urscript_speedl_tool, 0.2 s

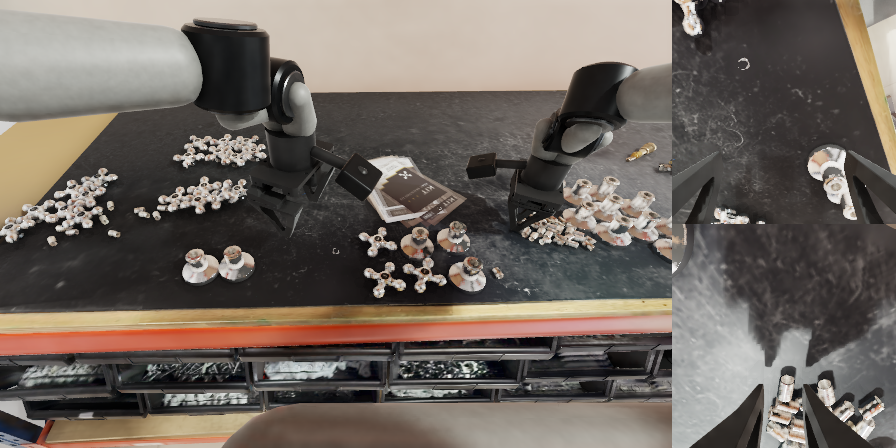R 320 409 412, 1 100 0, 42 0 91, 24. L -51 325 344, 1 100 0, -43 0 -90, 77. Base. Camera 439, 0 71 70, 100 0 0

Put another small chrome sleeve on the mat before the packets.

speedl(in_tool([0.000, 0.000, 0.028, -0.01, 0.01, -0.06]), a=5) # right
rq_move(185) # right
speedl(in_tool([0.000, 0.000, 0.000, 0.00, 0.00, 0.00]), a=5) # left
rq_move(35) # left
set_base([0.000, 0.000, 0.00])
